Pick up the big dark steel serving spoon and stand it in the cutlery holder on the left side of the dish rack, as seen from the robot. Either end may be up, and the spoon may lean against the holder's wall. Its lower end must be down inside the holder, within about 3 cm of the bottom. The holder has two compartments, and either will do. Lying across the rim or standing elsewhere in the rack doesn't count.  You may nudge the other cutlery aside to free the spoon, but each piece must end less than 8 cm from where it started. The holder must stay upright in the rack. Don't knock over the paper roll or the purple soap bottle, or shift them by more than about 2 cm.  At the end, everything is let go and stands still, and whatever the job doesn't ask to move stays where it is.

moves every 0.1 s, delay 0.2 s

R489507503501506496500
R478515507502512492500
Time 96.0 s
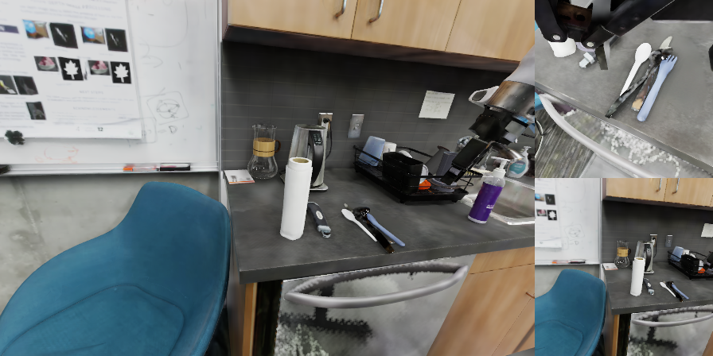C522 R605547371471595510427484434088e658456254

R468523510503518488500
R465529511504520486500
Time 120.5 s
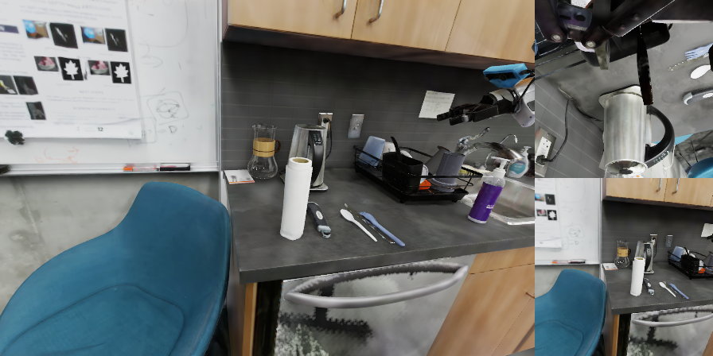C522 R637517437413544522524500597088e644456319

hold
hold
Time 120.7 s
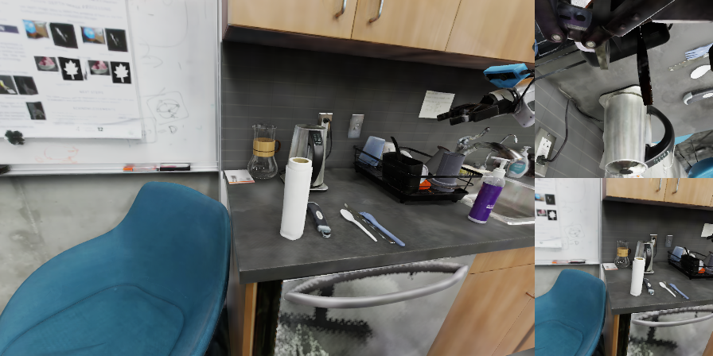C522 R637517437413544522524500597088e644456319

hold
hold
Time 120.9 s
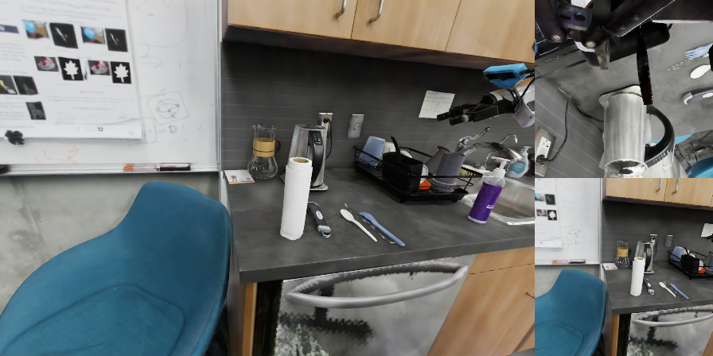C522 R637517437413544522524500597088e644456319

hold
hold
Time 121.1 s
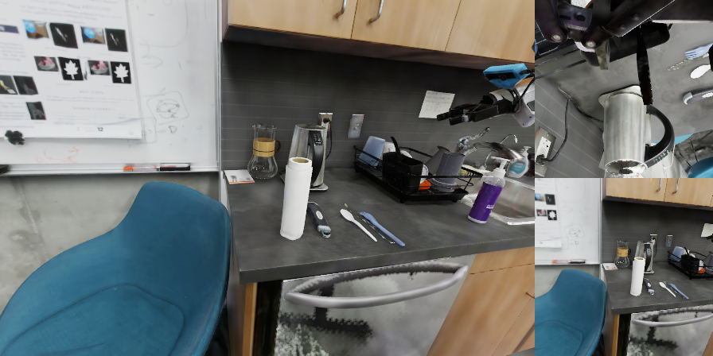C522 R637517437413544522524500597088e644456319

hold
hold
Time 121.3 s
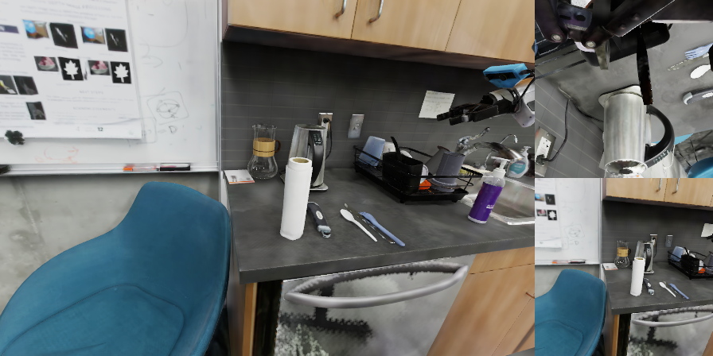C522 R637517437413544522524500597088e644456319

hold
hold
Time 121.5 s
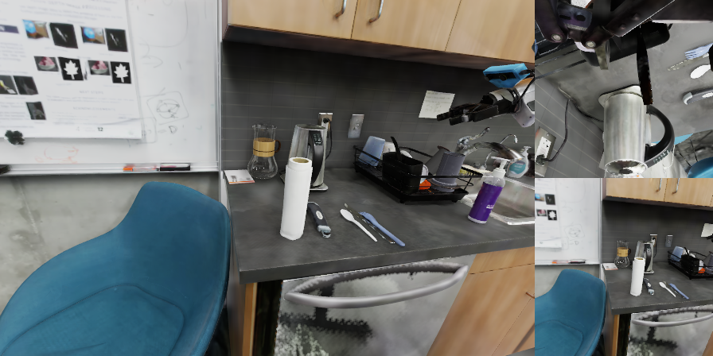C522 R637517437413544522524500597088e644456319

hold
hold
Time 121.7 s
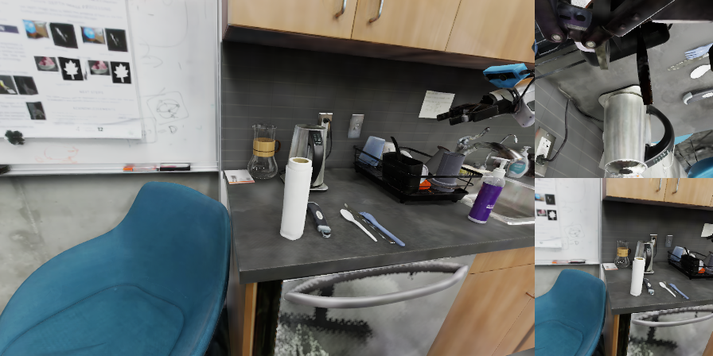C522 R637517437413544522524500597088e644456319

done
